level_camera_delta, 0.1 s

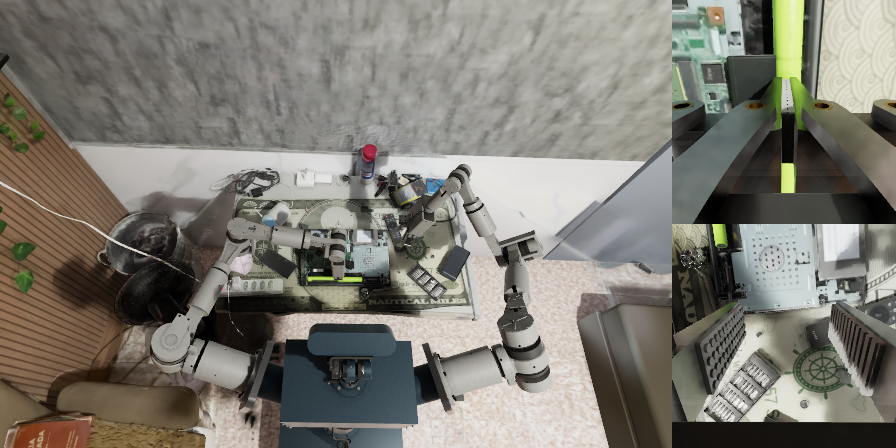R 230 1151 626, -30 95 1, 10 2 99, 54. L 15 1296 537, 0 100 -1, -1 -1 -100, 0. Camera 1341, 0 86 51, 100 -1 0

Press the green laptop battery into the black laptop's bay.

R500500500500500500502 L499490500501500500500
